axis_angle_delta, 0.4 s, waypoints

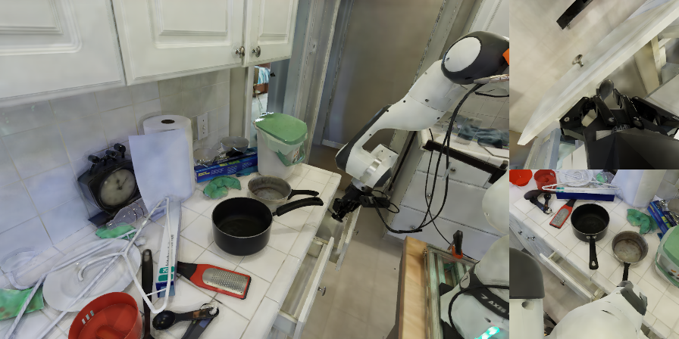R 370 -338 -87, 27 10 -96, 59 77 24, 33. Camera 315 551 585, 40 -76 -51, -86 -50 7

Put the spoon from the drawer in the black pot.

position: -1.0 0.6 3.2; rotation: 0.27 0.27 -0.92 21.8; gripper: 0.0
